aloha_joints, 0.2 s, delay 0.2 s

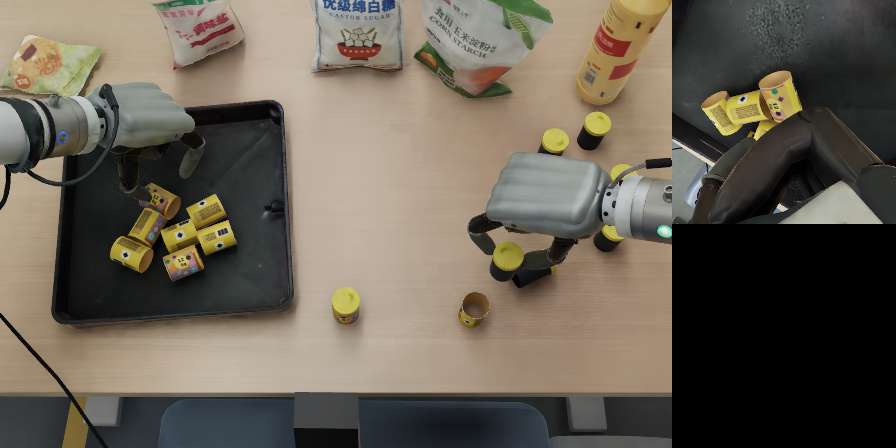R joints 55 -74 -24 -78 -107 64 7, 295 -173 108, -38 20 -90, 36 93 6, 29, tips -19 95 120, -35 120 144, -32 75 86, -48 77 74, -62 75 62. L joints -61 -77 12 -67 105 34 -38, 396 214 75, -38 -9 -92, 67 -71 -21, 44, tips 4 90 125, 20 129 145, 21 76 82, 37 80 72, 54 79 61. Camera 6 -17 867, 39 3 -92, 2 -100 -3
[-1.070, -1.346, 0.212, -1.174, 1.840, 0.586, -0.659, 0.42, 0.004, 0.090, 0.125, 0.020, 0.129, 0.145, 0.021, 0.076, 0.082, 0.037, 0.080, 0.072, 0.054, 0.079, 0.061, 0.967, -1.293, -0.421, -1.362, -1.873, 1.118, 0.115, 0.27, -0.019, 0.095, 0.120, -0.035, 0.120, 0.144, -0.032, 0.075, 0.086, -0.048, 0.077, 0.074, -0.062, 0.075, 0.062]

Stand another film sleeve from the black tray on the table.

[-1.068, -1.353, 0.258, -1.112, 1.822, 0.591, -0.873, 0.47, 0.003, 0.090, 0.125, 0.020, 0.128, 0.145, 0.021, 0.076, 0.082, 0.037, 0.080, 0.072, 0.054, 0.079, 0.061, 0.972, -1.292, -0.419, -1.386, -1.872, 1.111, 0.094, 0.20, -0.019, 0.095, 0.120, -0.035, 0.120, 0.144, -0.032, 0.075, 0.086, -0.048, 0.077, 0.074, -0.062, 0.075, 0.062]
